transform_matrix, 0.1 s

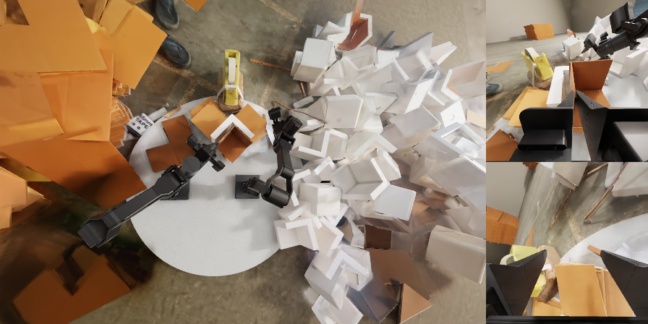R 387 -318 153, 83 0 -55, -48 -49 -73, 86. L 207 -13 220, 72 -62 -32, -67 -74 -7, 1. Camera 71 -11 867, 9 -19 -98, 1 -98 19
right matrix: 0.273 -0.480 0.833 0.387 -0.871 -0.492 0.002 -0.318 0.409 -0.726 -0.553 0.153; gripper: 0.086
left matrix: 0.196 -0.666 0.719 0.207 -0.261 -0.743 -0.617 -0.013 0.945 -0.066 -0.319 0.220; gripper: 0.001

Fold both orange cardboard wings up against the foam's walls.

right matrix: 0.269 -0.482 0.834 0.389 -0.873 -0.488 -0.001 -0.319 0.408 -0.727 -0.552 0.156
left matrix: 0.187 -0.671 0.717 0.211 -0.261 -0.738 -0.622 -0.014 0.947 -0.071 -0.314 0.214; gripper: 0.000
